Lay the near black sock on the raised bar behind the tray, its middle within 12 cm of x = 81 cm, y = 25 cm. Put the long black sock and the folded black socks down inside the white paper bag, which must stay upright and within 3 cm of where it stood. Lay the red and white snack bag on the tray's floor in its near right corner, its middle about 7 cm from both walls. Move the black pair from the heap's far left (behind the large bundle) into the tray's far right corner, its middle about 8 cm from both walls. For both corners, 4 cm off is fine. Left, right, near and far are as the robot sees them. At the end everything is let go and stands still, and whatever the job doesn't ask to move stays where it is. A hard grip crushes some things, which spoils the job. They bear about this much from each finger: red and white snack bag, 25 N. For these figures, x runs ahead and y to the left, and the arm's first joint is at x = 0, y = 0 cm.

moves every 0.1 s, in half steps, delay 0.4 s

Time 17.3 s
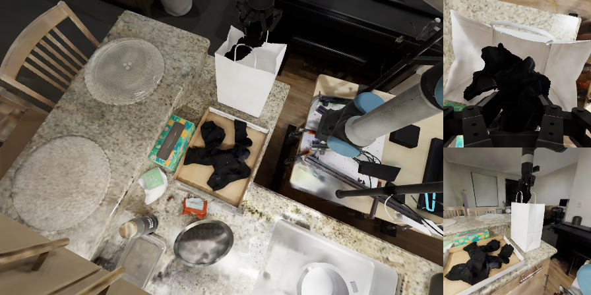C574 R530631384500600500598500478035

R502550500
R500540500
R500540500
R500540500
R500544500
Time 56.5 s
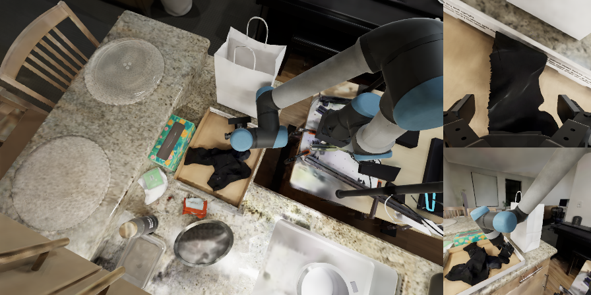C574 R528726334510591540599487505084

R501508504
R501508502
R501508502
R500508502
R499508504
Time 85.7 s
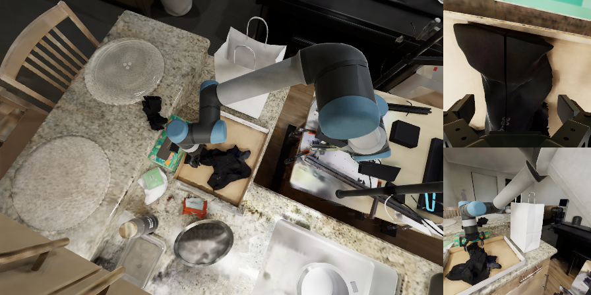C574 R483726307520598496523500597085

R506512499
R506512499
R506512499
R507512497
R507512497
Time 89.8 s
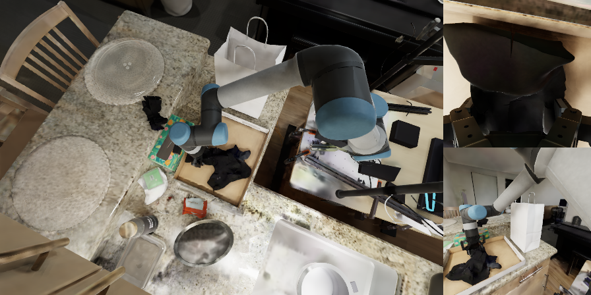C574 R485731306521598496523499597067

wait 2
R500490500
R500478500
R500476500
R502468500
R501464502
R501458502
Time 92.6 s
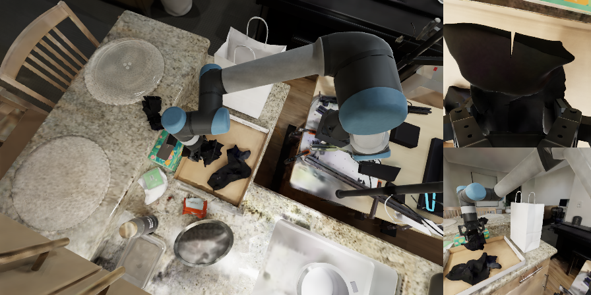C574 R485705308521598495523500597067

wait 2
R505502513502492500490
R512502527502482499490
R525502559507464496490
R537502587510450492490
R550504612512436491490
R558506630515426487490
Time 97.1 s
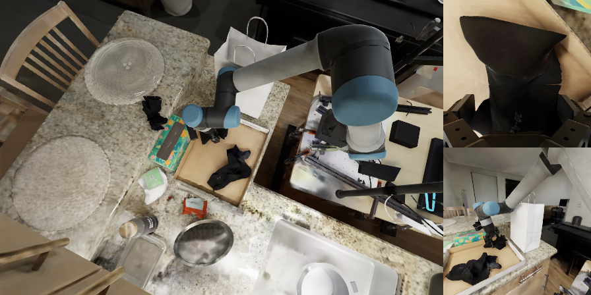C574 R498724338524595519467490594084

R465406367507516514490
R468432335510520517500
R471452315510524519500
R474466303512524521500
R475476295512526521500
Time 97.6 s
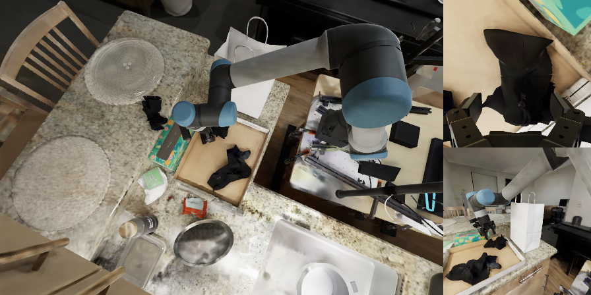C574 R493709332523595520469488594070

R478482294512526521500
R478484294512526521500
R480486294512526521500
R480488294512526521500
R478490294512526521500
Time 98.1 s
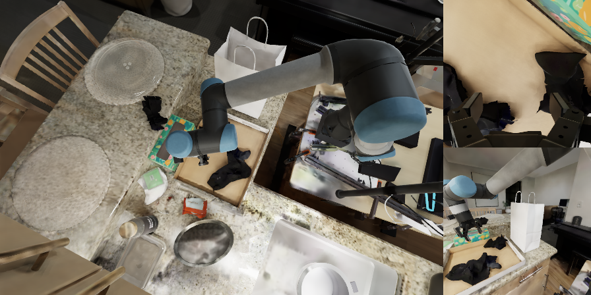C574 R488701305516596523482480596069

R476494293512526521500
R473512307510522517500
R470528319509520514500
R467548342507514512500
R464566362506510508500
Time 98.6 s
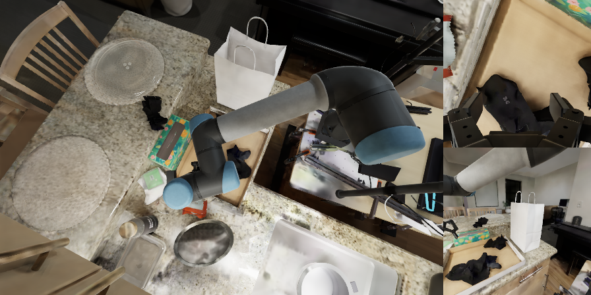C574 R484698274509596527498473596069

R467566394503506505500
R473564422
R483548449
R490534471
R495522485
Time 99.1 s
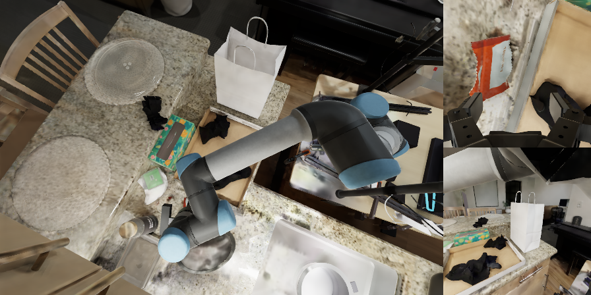C574 R479702248504595530509469595069

R498514491
R499510496
R501508496
R500508498
R502506499
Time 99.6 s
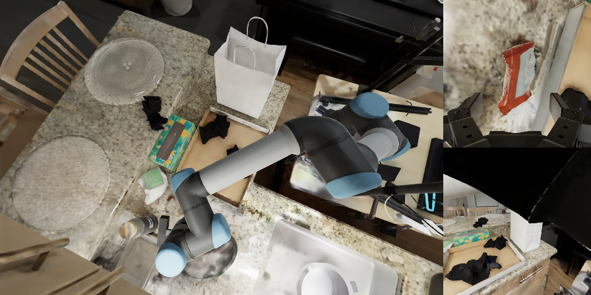C574 R476707241503595531511469595069

hold
hold
hold
hold
R499510504
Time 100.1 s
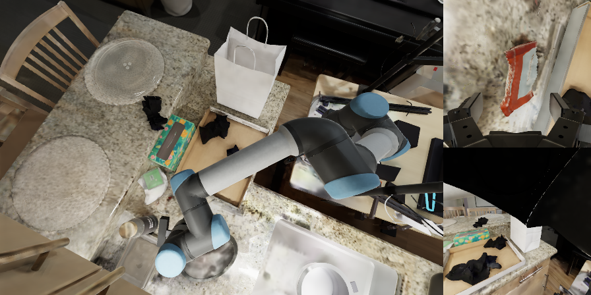C574 R476709240504595531511469594069

R498522508
R496530509500502500500
R495538511
R495542513
R494542515
R494540515500504500500
R494536515
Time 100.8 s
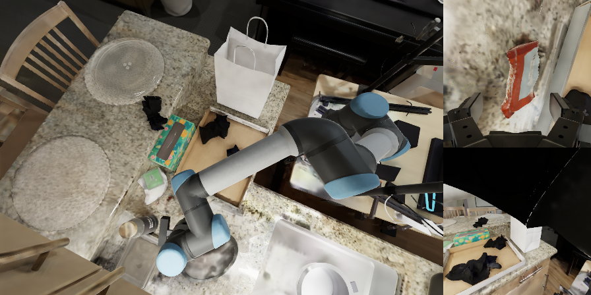C574 R476711241504595531511469594069

R495534513
R495524511
R496522509
R496522509
R498520510
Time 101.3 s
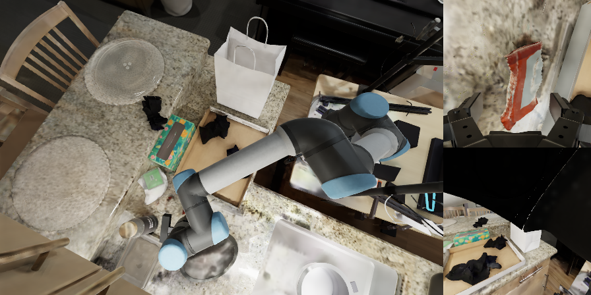C574 R476717242504595531512469594069

R498520510
R498520510
R498518510
R498518510
R498516510
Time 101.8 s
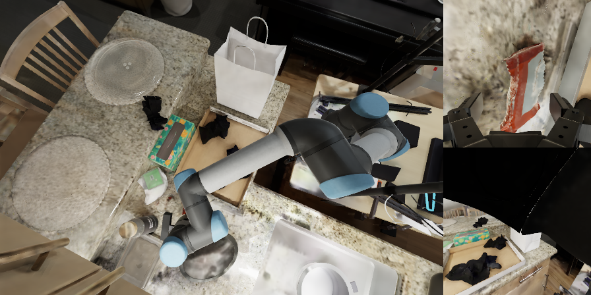C574 R476720243504595531512469594069

R498512508
R498512508
R498510508
R498510508
R498510508
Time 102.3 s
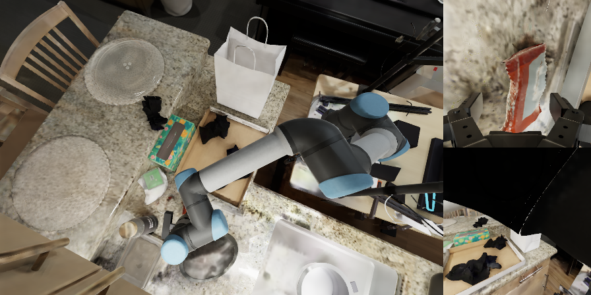C574 R476722244504595531513469594069

R498510508
R496510507
R496508507
R496508507
R498508508
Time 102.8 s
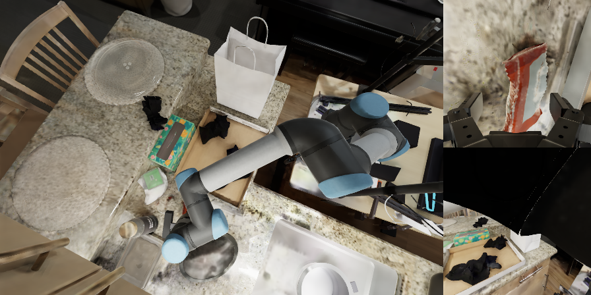C574 R476724244504595531513469594069

R498510508
R498510508
R498510508
R498506508
R496504507
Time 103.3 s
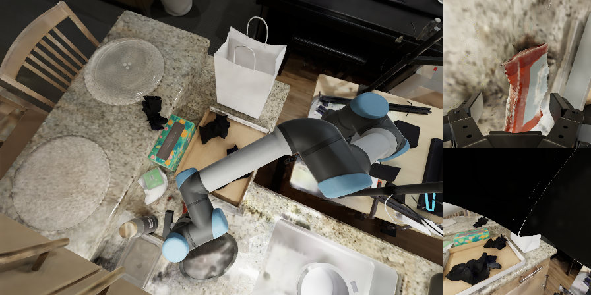C574 R476725244504595531513469594069

R497502505
R497502505
R497502505
R497500503
hold
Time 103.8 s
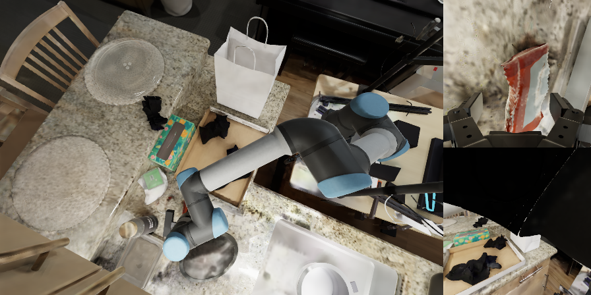C574 R476726245504595531513469594069

hold
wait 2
R500500498500500500467
R500500498500500500467
R500500498500500500467
hold
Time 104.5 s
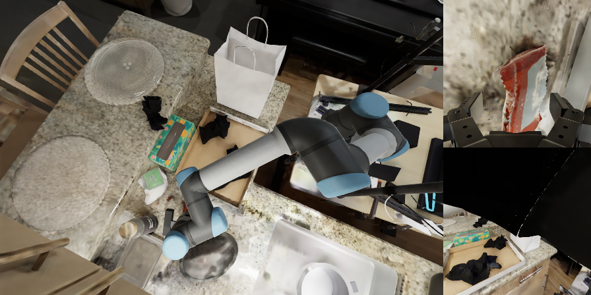C574 R475726246504595531513469594069

R500498498500500500482
hold
hold
hold
hold
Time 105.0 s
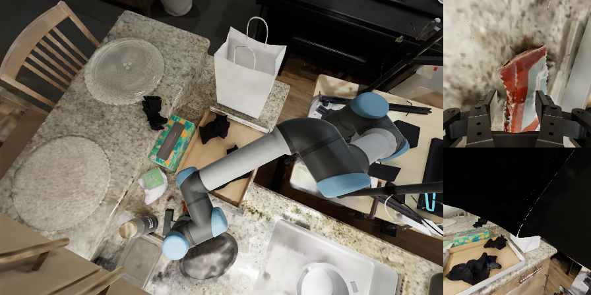C574 R475726246504595531513469594038

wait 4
R500488502
R501476502
R501470502
R500460502
R500450502
R497444503
R497440503
R497438503
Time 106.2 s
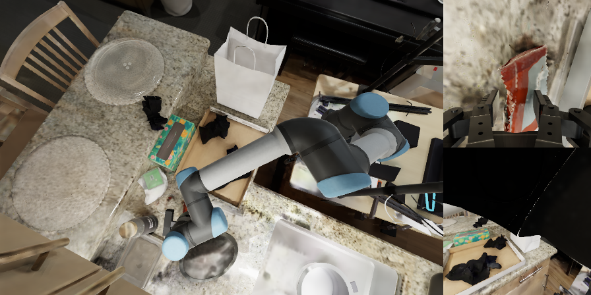C574 R476725246505595531512469594036

R497446503
R497446503
R497444503
R497442505
R497440505
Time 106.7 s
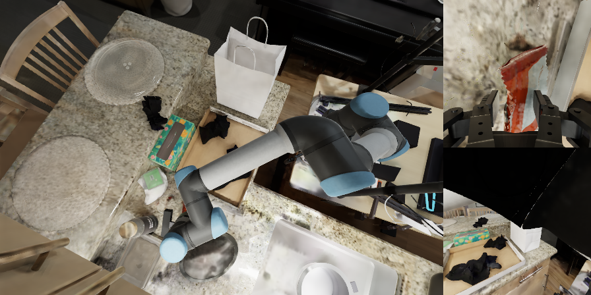C574 R476719246505595531512469594036

R497438505
R497446505
R497446505
R499444506
R497452505
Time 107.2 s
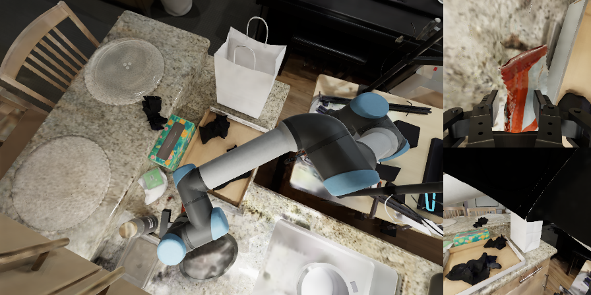C574 R476713246505595531512469594036

R497462505
R497472505
R497480503
R497482503
R497484503
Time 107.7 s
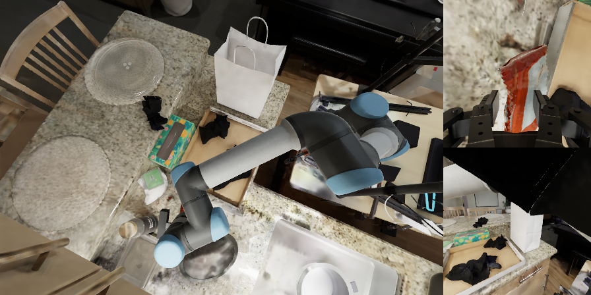C574 R476707246505595531512469594036

R497486503
R497490503
R498494501
hold
hold
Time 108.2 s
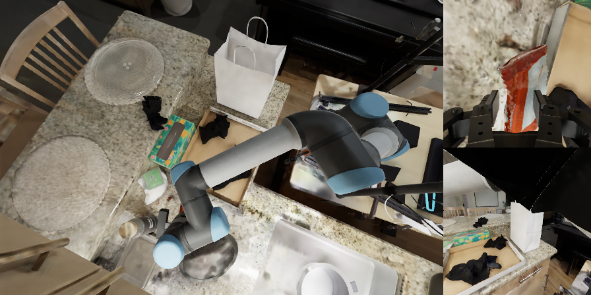C574 R476705246505595531512469594036

hold
hold
R500504500
R500504500
R500504500
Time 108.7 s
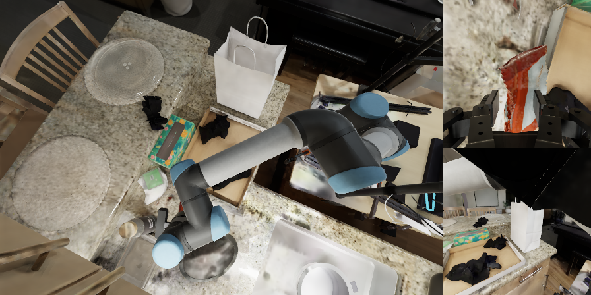C574 R476703247504595531513469594036

R502504500
R502504500
R507494512
R513482525
R528460556
R543442582
R569438612500504500500
R592440636500506502500
R615456652500508502500
R631470662500510502500
R640482666500510500500
R646490667500512500500
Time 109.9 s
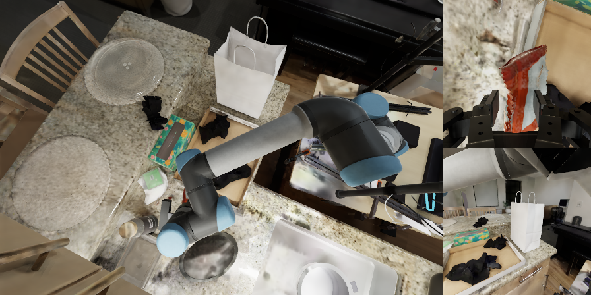C574 R481698256505595531513469594036

R648494668500512500500
R650498668500512500500
R649498666500512500500
R649500664500512502500
R647506663500512502500
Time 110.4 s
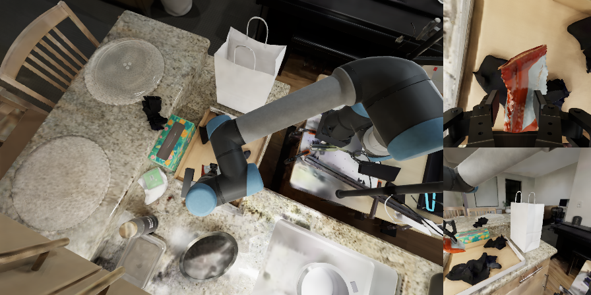C574 R499694279506595531518469593036

R646514661500512502500
R629538643500510500500
R613560625500510500500
R585588595500506500500
R563608572
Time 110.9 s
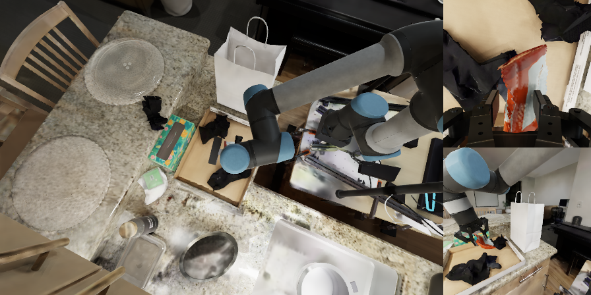C574 R521694304508595530523469592036

R542620551
R527626533
R518614521
R511600513
R508584508
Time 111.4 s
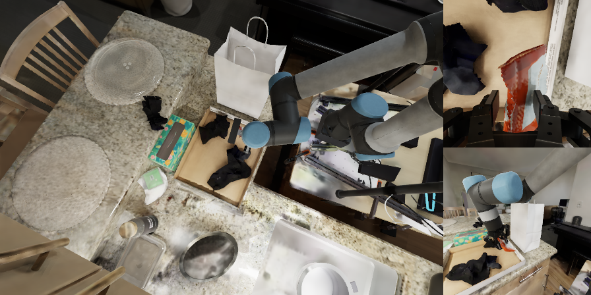C574 R536704322509595530527469591036

R507570506
R505550503
R504534501
R504520501
R504512501
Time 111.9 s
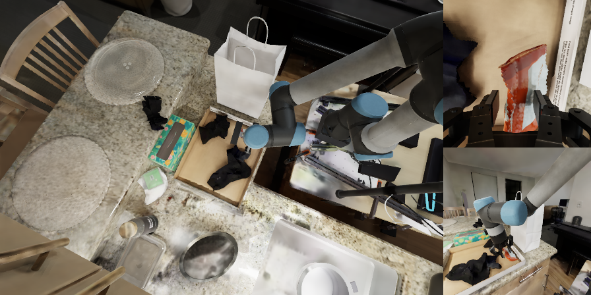C574 R538719325509595530528469591036

R504508501
R504506501
R502504500
hold
hold
